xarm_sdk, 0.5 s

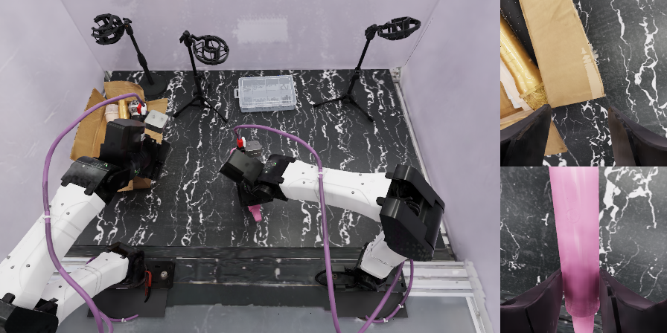R 193 -4 86, 43 17 -88, 24 -97 -7, 33. L 256 266 178, 72 2 -69, -25 -93 -28, 55. Camera -131 -17 834, 49 2 -87, 1 -100 -2
right.set_servo_cartesian([193.2, -4.3, 86.0, -175.5, -27.5, 11.8])
right.set_gripper_position(322)
left.set_servo_cartesian([256.4, 266.2, 178.1, -157.8, -41.5, -30.0])
left.set_gripper_position(542)

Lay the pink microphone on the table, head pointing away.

right.set_servo_cartesian([200.9, -16.2, 73.1, -180.7, -31.6, -0.1])
right.set_gripper_position(0)
left.set_servo_cartesian([301.2, 311.3, 193.5, -182.3, -39.8, 2.3])
left.set_gripper_position(532)
